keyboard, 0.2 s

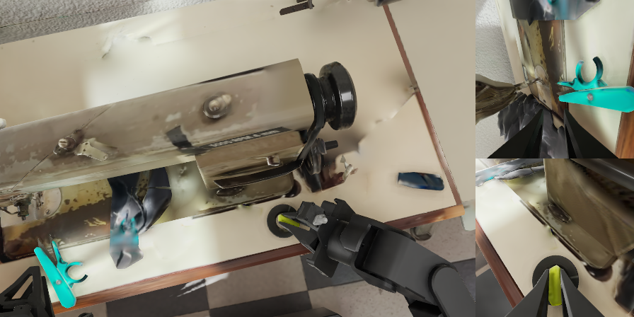R 80 650 67, -70 62 35, 46 2 89, 12. L -296 620 -19, -11 59 80, 4 81 -59, 22. Camera 677, 0 97 25, 100 0 0

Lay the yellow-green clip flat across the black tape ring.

R> x12
